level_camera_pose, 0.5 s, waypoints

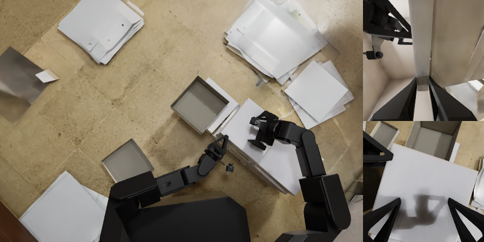R 302 1085 111, -44 88 16, 39 3 92, 99. L 181 1099 77, 61 11 79, -11 99 -5, 23. Camera 1416, 0 99 13, 100 0 0
R576771278456588516539503592099 L545775269561511579489599495023

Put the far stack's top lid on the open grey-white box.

R575772278455588515539504592100 L545775269561512579488599494022
